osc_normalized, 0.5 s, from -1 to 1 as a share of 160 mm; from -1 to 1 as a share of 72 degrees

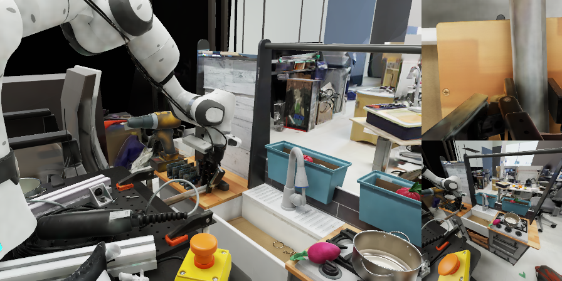R 589 249 16, -24 -1 -97, -4 100 0, 31. Camera 70 -558 512, 53 79 -31, 83 -56 0

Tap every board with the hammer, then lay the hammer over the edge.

[0.005, -0.004, -0.001, 0.000, 0.000, 0.000, 1.00]
